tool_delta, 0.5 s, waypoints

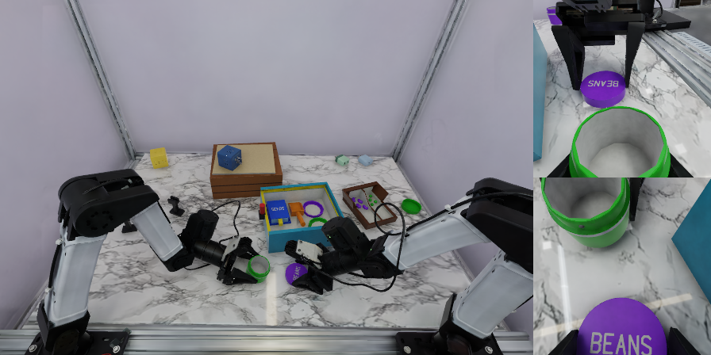R 96 638 360, -69 70 16, 24 1 97, 63. L -19 628 364, 93 29 -22, -24 1 -97, 61. Camera 658, 1 64 76, 100 -1 0

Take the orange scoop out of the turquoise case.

R503503501499498501517 L494501502498499499516
